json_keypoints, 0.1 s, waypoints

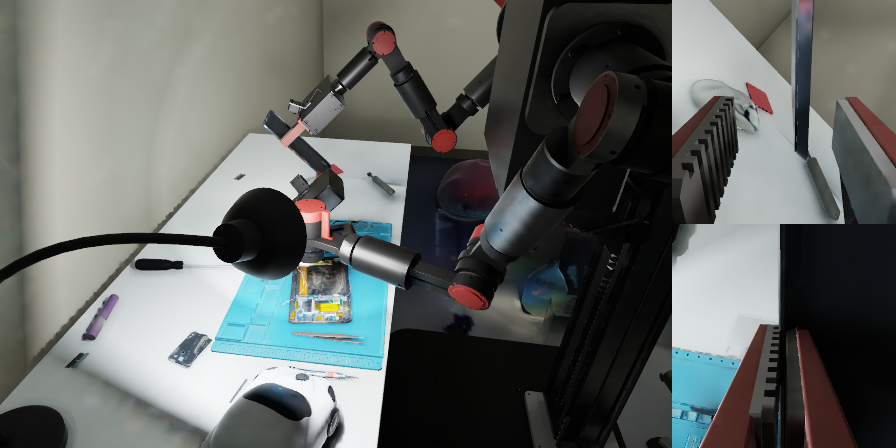R 498 -162 210, 69 16 -70, 22 -98 -1, 2. L 432 -130 127, 20 -98 -5, -70 -18 69, 33. Camera 214 792 608, 15 -83 -53, -98 -18 0
{"right": {"points": [415.2, -181.6, 294.1, 495.7, -151.2, 209.7, 500.6, -172.9, 209.5]}, "left": {"points": [408.3, -12.0, 132.7, 413.5, -134.1, 144.9, 450.2, -124.9, 108.4]}}

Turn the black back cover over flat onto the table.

{"right": {"points": [415.6, -182.0, 294.8, 496.2, -152.7, 210.2, 500.6, -172.3, 210.1]}, "left": {"points": [409.7, -12.7, 134.2, 415.8, -134.6, 147.0, 451.3, -125.8, 111.2]}}
